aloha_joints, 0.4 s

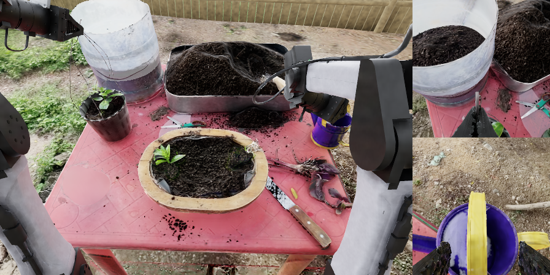R joints 3 112 82 -32 51 44, 452 -335 133, 33 -76 -56, -85 -50 17, 56. L joints 22 113 123 -54 39 29, 504 317 323, 75 -37 -55, -43 -90 3, 2. Camera -75 -5 574, 68 2 -73, 3 -100 -1
[0.380, 1.967, 2.154, -0.946, 0.679, 0.504, 0.03, 0.060, 1.956, 1.436, -0.563, 0.883, 0.769, 0.60]

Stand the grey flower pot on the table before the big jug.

[0.384, 1.969, 2.133, -0.925, 0.672, 0.512, 0.00, 0.061, 1.960, 1.425, -0.531, 0.860, 0.760, 0.58]
